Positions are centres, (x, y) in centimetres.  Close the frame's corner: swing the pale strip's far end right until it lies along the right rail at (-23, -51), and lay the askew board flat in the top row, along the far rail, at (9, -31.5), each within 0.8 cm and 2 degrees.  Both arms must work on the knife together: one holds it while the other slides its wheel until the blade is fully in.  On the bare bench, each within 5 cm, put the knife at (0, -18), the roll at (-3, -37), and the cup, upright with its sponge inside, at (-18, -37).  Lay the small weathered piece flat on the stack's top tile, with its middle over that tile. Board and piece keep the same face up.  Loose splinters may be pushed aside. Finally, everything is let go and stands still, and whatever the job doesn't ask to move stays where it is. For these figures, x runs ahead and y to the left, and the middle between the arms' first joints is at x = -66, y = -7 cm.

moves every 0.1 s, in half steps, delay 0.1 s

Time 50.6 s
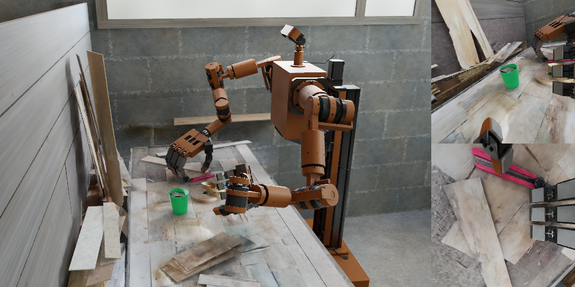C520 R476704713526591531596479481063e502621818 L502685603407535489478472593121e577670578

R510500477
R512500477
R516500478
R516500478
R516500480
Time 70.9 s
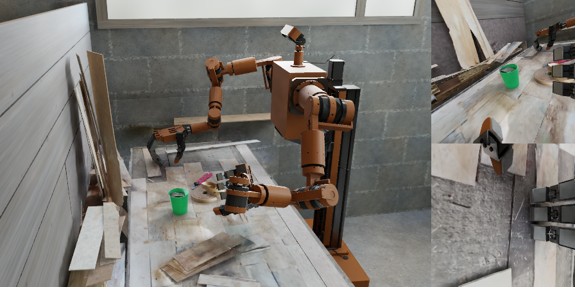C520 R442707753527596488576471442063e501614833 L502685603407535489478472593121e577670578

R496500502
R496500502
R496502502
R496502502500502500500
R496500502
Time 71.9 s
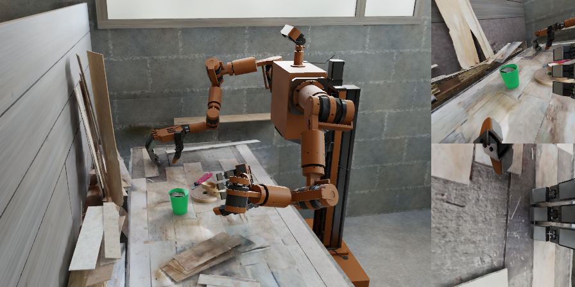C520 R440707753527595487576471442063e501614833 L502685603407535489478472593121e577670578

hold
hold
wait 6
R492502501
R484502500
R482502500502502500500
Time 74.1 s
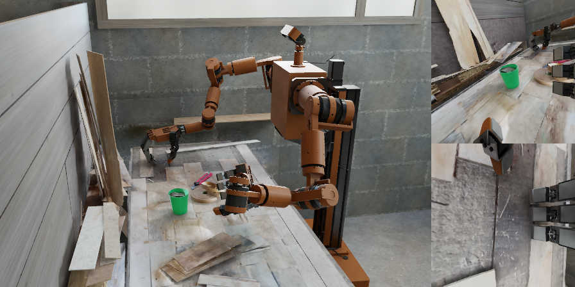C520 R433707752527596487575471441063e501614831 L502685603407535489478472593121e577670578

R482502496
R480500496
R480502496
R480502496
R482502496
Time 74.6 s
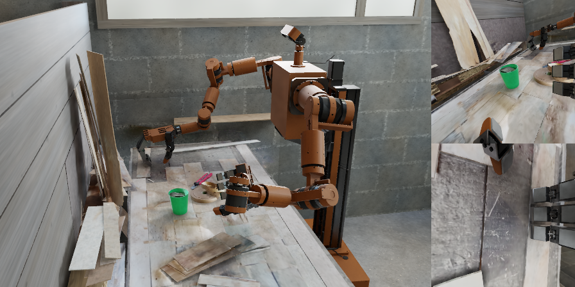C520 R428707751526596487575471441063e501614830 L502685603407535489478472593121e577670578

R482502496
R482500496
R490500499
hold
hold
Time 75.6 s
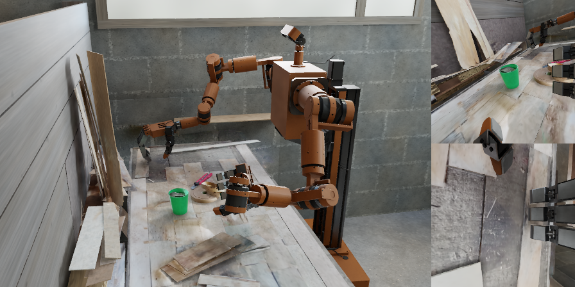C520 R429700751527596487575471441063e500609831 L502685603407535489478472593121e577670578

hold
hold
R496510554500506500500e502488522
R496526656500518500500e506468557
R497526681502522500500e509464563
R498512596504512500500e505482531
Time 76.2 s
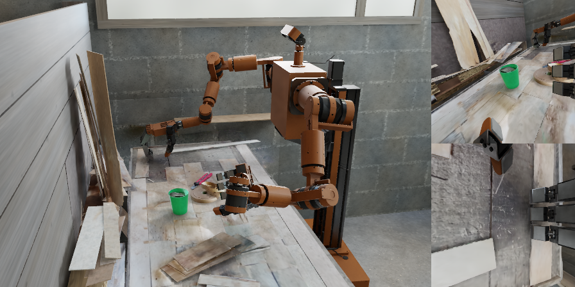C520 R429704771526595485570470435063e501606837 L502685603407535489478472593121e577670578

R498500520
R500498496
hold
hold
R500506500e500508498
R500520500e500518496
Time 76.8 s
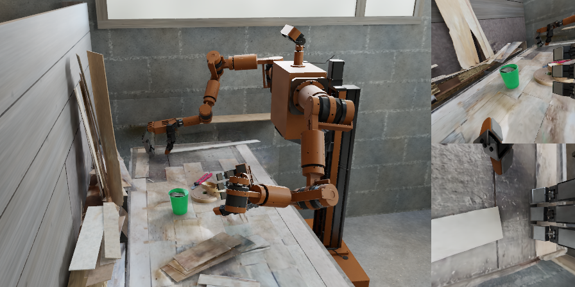C520 R428705779526596486567472432063e501604841 L502685603407535489478472593121e577670578

R502524500e499522494
R500512500e500510496
R500504498
hold
hold
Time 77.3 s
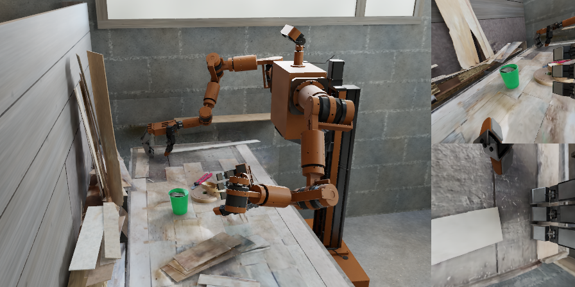C520 R427707779525596486568472432063e501606840 L502685603407535489478472593121e577670578

hold
R494502499
R488502499500498500500
R486500499
R484500498498498500500
R482502498
R484502498500496500500
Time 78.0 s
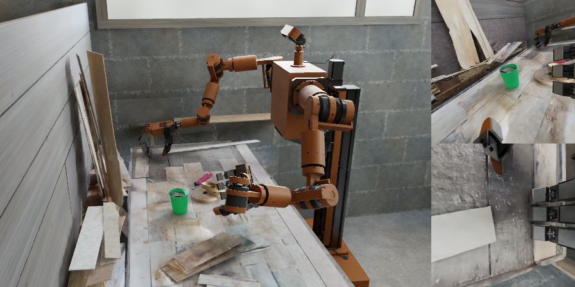C520 R424707778525596485569472433063e501607840 L502685603407535489478472593121e577670578

R484502498
R484502498
R486502499500498500500
R486502499
R486502499500496498500
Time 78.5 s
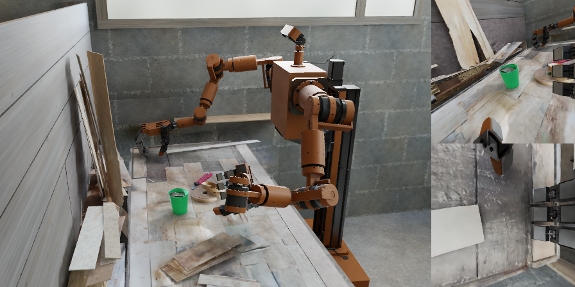C520 R419707778525596486570472435063e501607839 L502685603407535489478472593121e577670578

R484502498
R510472503
R536442506
R526462503
R499484506
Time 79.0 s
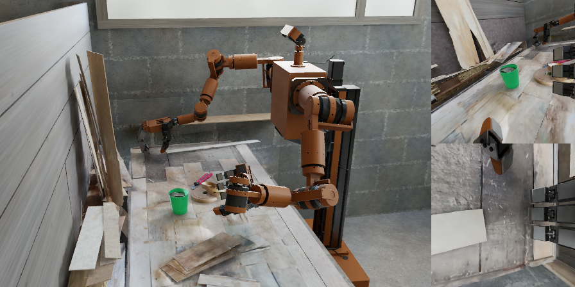C520 R422701777526595486572471436063e502602841 L502685603407535489478472593121e577670578

hold
hold
hold
R515498490498500500500e498496496
R554490467492500497500e497482488
R601484454491502493500e496466479
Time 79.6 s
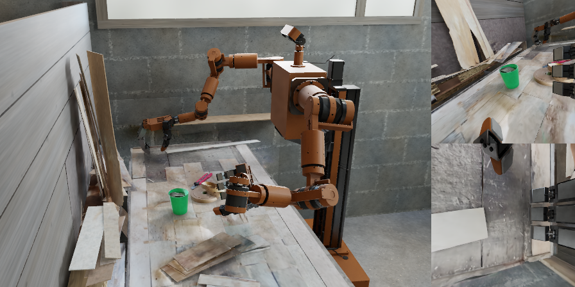C520 R425700777526595485571470436063e502599841 L502685603407535489478472593121e577670578

R631482461491504491500e497456472
R634480484495506491500e499454470
R616484508501504492500e501460476
R573488514e501474486
R527494509e501490494
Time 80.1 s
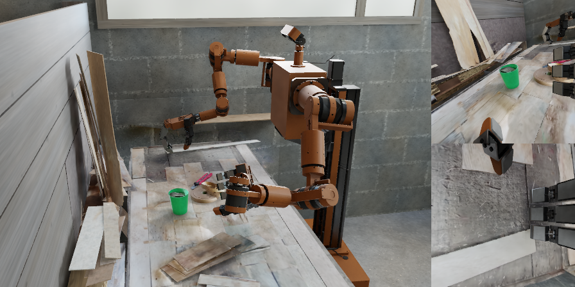C520 R455696772533592479566462436063e501590835 L502685603407535489478472593121e577670578

R504498502
hold
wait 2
R516506504500502498500e499502494
R552520518502504496500e496510481
R591530538506506497500e491518467
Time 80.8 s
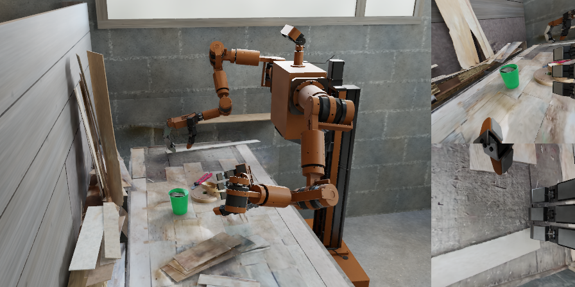C520 R460696773533592479565462435063e501589833 L502685603407535489478472593121e577670578

R615530556509504495500e490524457
R610514562510504497500e492522457
R591502556510502499500e494522461
R554496538e497514476
R520498516e499506490
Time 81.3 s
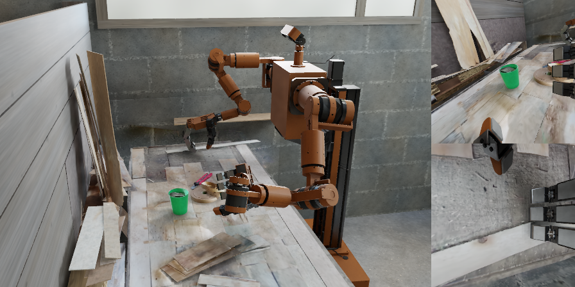C520 R485700787535592484562465430063e499594824 L502685603407535489478472593121e577670578

R504498502
hold
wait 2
R500512500e498514496
R500532500e497536494
R500534498e497538494
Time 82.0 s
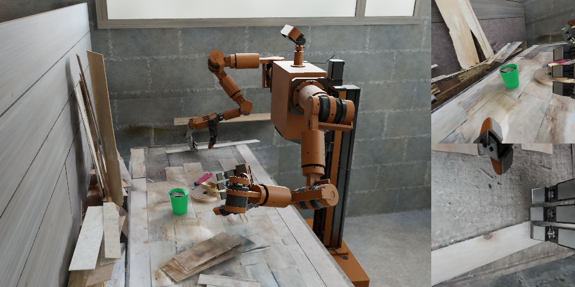C520 R486702788534593485562465430063e499596823 L502685603407535489478472593121e577670578

R502518498e498520496
R500504500
hold
hold
hold
R474502497502504500500e500492502
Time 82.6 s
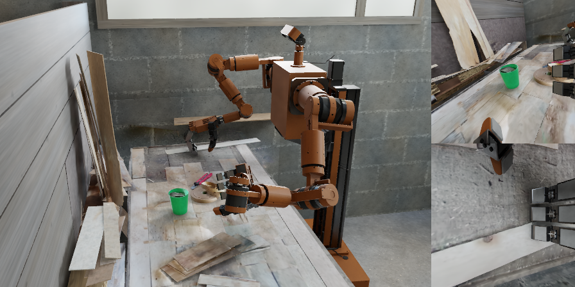C520 R486705788534593485562466430063e499599822 L502685603407535489478472593121e577670578

R422504496502508500500e503468512
R412500497500508500500e504462517
R454494499e501478508
R455508503e503482512
R480500502e502494504
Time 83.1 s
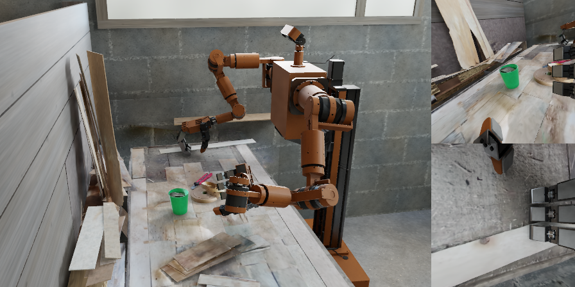C520 R476705786534593485560466427061e499595823 L502685603407535489478472593121e577670578

R490502501
hold
hold
hold
hold
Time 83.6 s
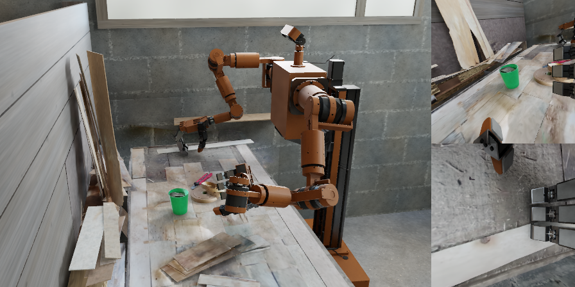C520 R473705786533593484559466427063e500593824 L502685603407535489478472593121e577670578

R474502499500502500500e502494504
R422502498500508500500e503482508
R412500497500508500500e503480508
R456498497e502490504
R490498499
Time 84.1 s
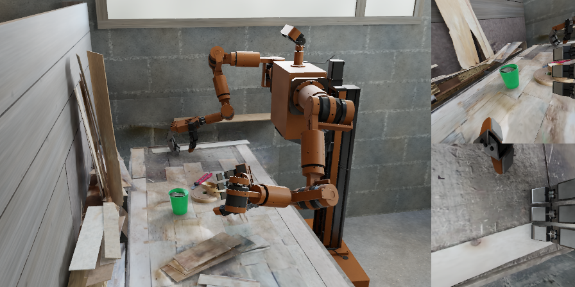C520 R460705786532593482556466425063e500591825 L502685603407535489478472593121e577670578

hold
hold
hold
R476502501500504500500e500500502
R429502507500512500500e502498504
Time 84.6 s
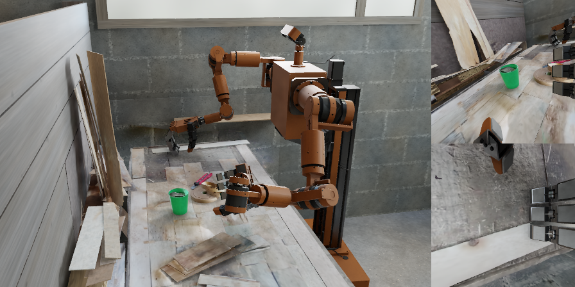C520 R459705786533593482556466424063e500590825 L502685603407535489478472593121e577670578

R421498508498514500500e502496504
R459498504498508500500e500498502
R492500501
hold
hold
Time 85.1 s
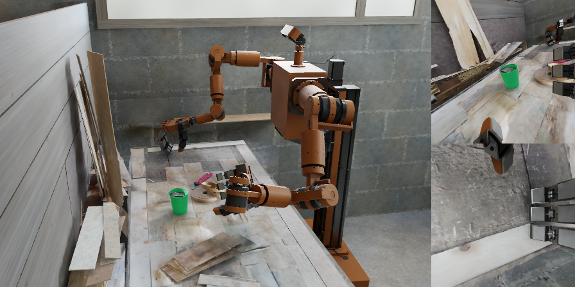C520 R447705787531593479551466421063e500590826 L502685603407535489478472593121e577670578

hold
R494500499e500498498
R486500497e500498498
R486500495e500500500
R492500497e500500500
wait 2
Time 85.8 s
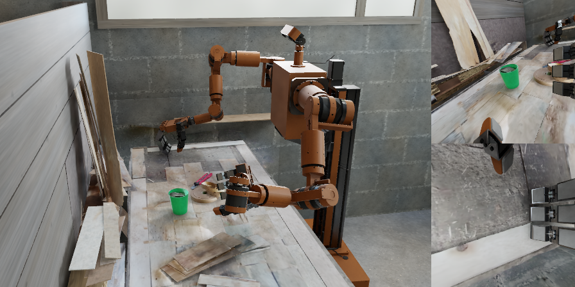C520 R445705787531593480550466421063e500589826 L502685603407535489478472593121e577670578

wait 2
R501460492
R502420484
R497440488
R498484496
hold
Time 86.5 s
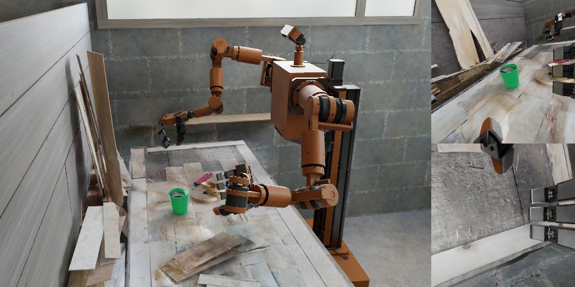C520 R445695784531593479551465421063e502581826 L502685603407535489478472593121e577670578

hold
hold
R507504487502494500500e498506498
R525514452508484501500e495522491
R550526411510472501500e490546485
R567526376510464503500e488564481
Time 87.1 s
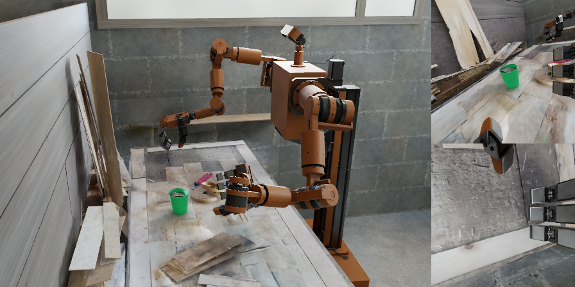C520 R449697779532594486556469423063e501585825 L502685603407535489478472593121e577670578

R578516355509460507500e491576475
R578498355507462513500e495580473
R571484365502468516500e499578476
R559474381499476514500e502572478
R545470414499484512500e504554482
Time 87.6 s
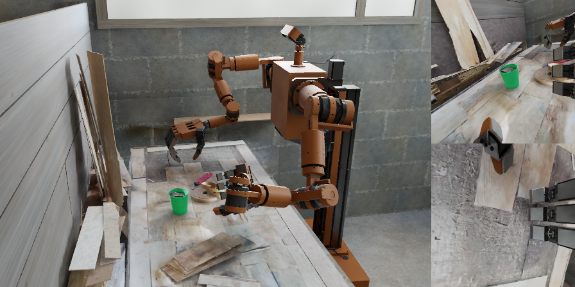C520 R468698744525597504581481444063e500603819 L502685603407535489478472593121e577670578

R526478448497492508500e503532490
R508490481e500512496
R502498496
hold
hold
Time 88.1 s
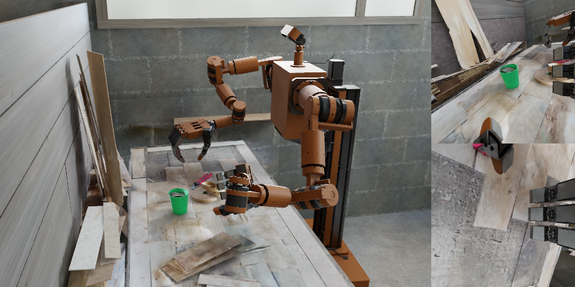C520 R473694734520598503585484449063e500611817 L502685603407535489478472593121e577670578

hold
R501502494500498502500e500508498
R508508477499496506500e505534492
R519516456497496508500e512566483
R528522441495496512500e521592476
R535524435495498514500e533612471
R541524438496502516500e548620469
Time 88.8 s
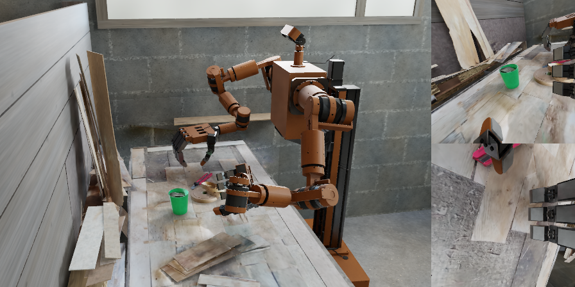C520 R477698725513599503587490452063e504625813 L502685603407535489478472593121e577670578

R542520448496506516500e560620468
R542520462497510514500e569614471
R539516478499514512500e571596473
R535512490501514508500e567578477
R529508495501512506500e556556484
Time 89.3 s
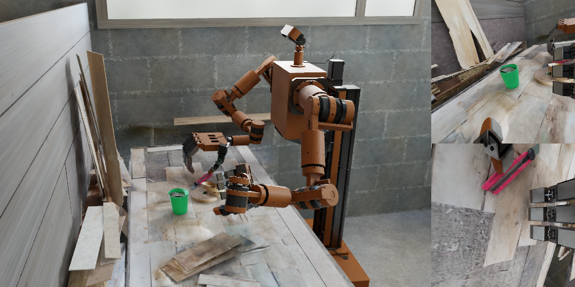C520 R487703715500600502583501445063e519653806 L502685603407535489478472593121e577670578

R518506500500508504500e535532490
R508502499e512512497
hold
hold
hold
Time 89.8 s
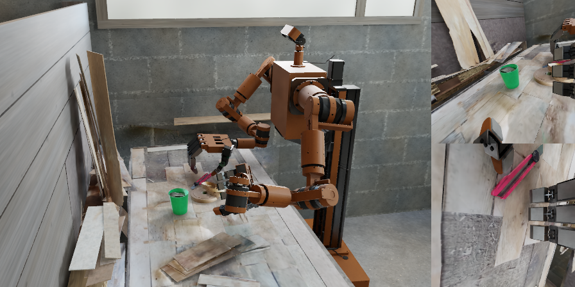C520 R490705715497600502580503441063e526660804 L502685603407535489478472593121e577670578

hold
R498508500e502502500
R498526500e508508499
R500530500e510510499
R502514500e506504499
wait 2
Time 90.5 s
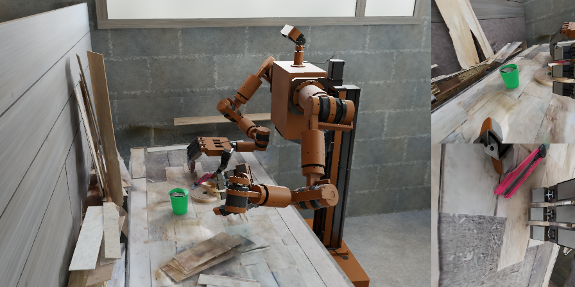C520 R489709715497600503580504440063e527661804 L502685603407535489478472593121e577670578

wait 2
R500502500500500500489
R500504500500500500489
R500504500
R500506500
Re515516510
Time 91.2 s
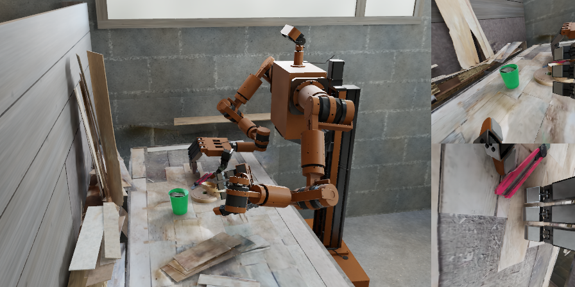C520 R489709715497600502580504440051e528662804 L502685603407535489478472593121e577670578

Re517518512
R500504498
R500506500
R502506500
R500506500
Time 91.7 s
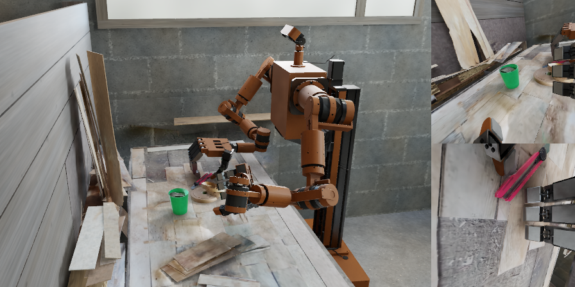C520 R490709714497600501580503441051e530664805 L502685603407535489478472593121e577670578

R500500500
R500500500
hold
hold
R500504500500500500489
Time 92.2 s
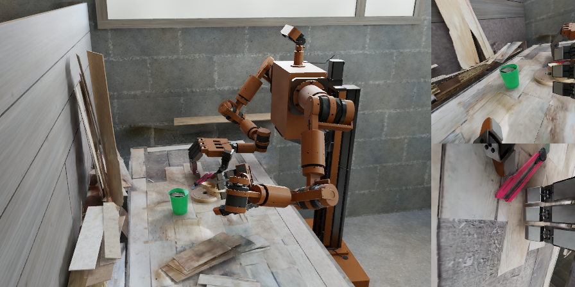C520 R490710714497600501581503441051e530664804 L502685603407535489478472593121e577670578

R500506500500500500489
R500504502
R500504500500500500487
R500506500500500500489e515514508
R500504502e515516510
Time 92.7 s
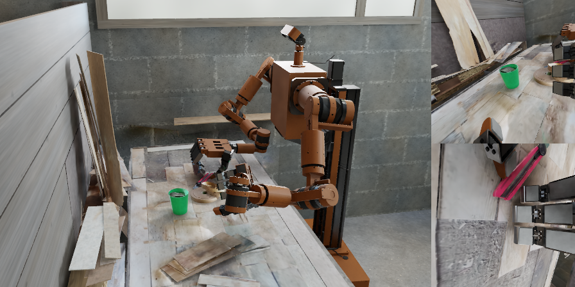C520 R490710714497600501581503441029e531664804 L502685603407535489478472593121e577670578

R500504500500500500488
R500506502500500500490
R500504502
hold
Re508506503
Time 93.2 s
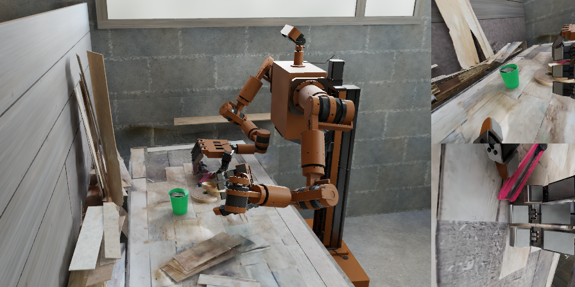C520 R490711713497600500581503441017e533666806 L502685603407535489478472593121e577670578

Re508506503
hold
hold
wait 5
R495490506
R491474509
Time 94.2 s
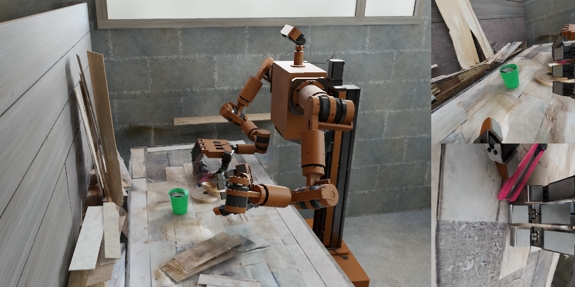C520 R490711714497600501581503441017e533667806 L502685603407535489478472593121e577670578

R483464512
R477456510
R485474506
R494492501
hold
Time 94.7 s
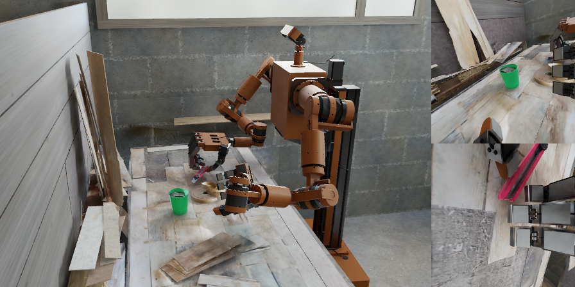C520 R486703716497600502580504441017e528663809 L502685603407535489478472593121e577670578

hold
hold
R470474513
R439450524
R454464517
R487490505
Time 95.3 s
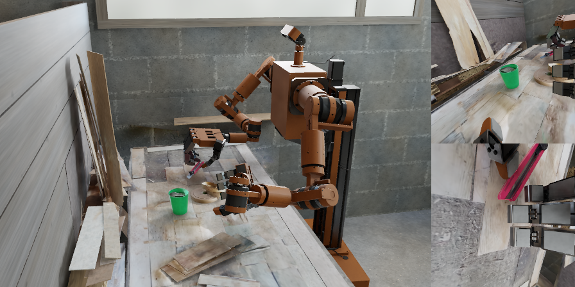C520 R479698719497600502580504440017e524660813 L502685603407535489478472593121e577670578

hold
hold
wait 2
R494500499e498498502
R478500496498496504500e493494507
R457498489495490510500e486488517
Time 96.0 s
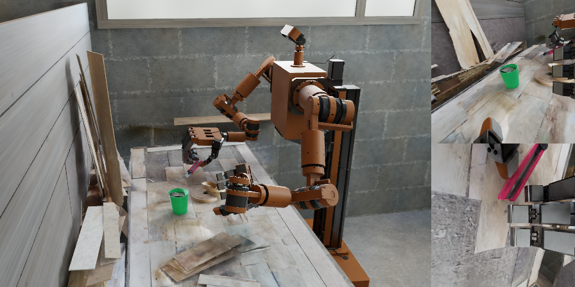C520 R478697719497600501581503441017e523659814 L502685603407535489478472593121e577670578

R441498488495486514500e480480522
R425500490492482515500e475474530
R416504495495478514500e472468535
R411510505499476512500e470464539
R410518519503476508500e472460541
